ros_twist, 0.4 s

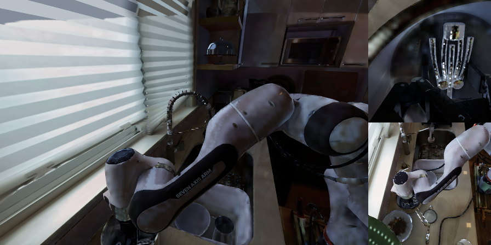R 609 288 269, 0 0 -100, -52 85 0, 59. Camera 322 528 836, 40 -84 -37, -90 -43 0

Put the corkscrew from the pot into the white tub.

twist: {linear: {x: 0.000, y: 0.000, z: 0.000}, angular: {x: 0.00, y: 0.00, z: 0.00}}
gripper: {position: 0.054}
